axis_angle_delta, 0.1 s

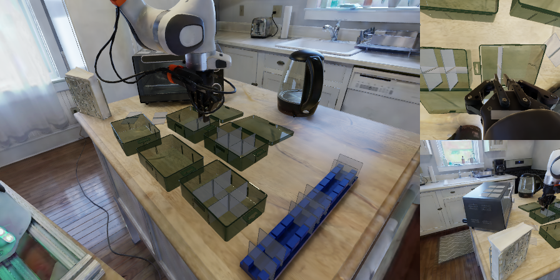R 559 -187 50, 5 3 -100, 28 96 4, 22. Camera 9 -560 384, 71 45 -54, 52 -85 -4

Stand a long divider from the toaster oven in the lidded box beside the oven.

position: 0.1 0.2 2.7; rotation: 0.06 -0.05 1.00 0.3; gripper: 2.2
